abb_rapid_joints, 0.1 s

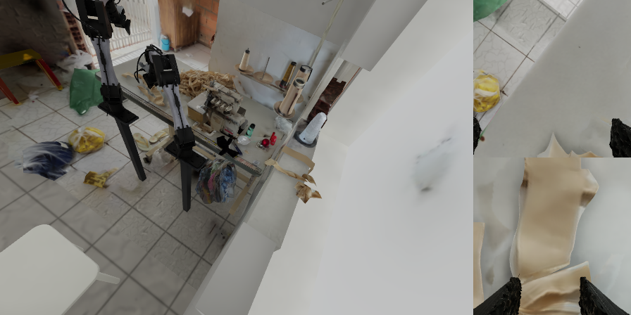R joints 58 142 121 -49 -8 -22, 277 258 19, 7 35 -93, 99 -15 2, 42. L joints 42 110 113 -69 3 5, 340 526 217, 34 24 -91, 59 -81 0, 90. Camera -456 -611 798, 60 16 -78, 50 -84 20
T_ROB_R: MoveAbsJ [57.9,142.0,121.2,-49.2,-7.5,-22.3], vmax, fine, tool0;
T_ROB_R: g_MoveTo 42.2;
T_ROB_L: MoveAbsJ [41.5,109.6,113.0,-68.8,2.7,4.8], vmax, fine, tool0;
T_ROB_L: g_MoveTo 89.9;

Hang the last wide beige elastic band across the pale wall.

T_ROB_R: MoveAbsJ [58.0,142.4,120.7,-50.2,-7.2,-22.3], vmax, fine, tool0;
T_ROB_R: g_MoveTo 32.7;
T_ROB_L: g_MoveTo 90.9;
